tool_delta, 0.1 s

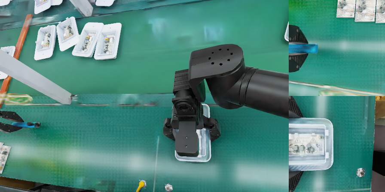R -73 701 130, -2 97 -24, -100 0 8, 101. L -744 655 220, 18 98 -2, 8 0 100, 20. Camera 712, -29 88 37, 95 32 0

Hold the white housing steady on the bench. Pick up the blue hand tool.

R500500499500500500459 L498501495500500500480
